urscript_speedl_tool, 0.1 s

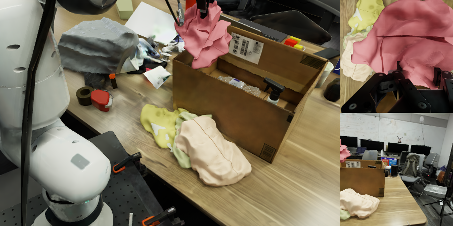R 114 385 825, 3 100 9, 45 -10 89, 46. Camera 845, 0 71 70, 100 0 0

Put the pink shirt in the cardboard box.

speedl(in_tool([-0.058, 0.114, 0.008, -0.05, 0.00, 0.19]), a=5)
rq_move(235)
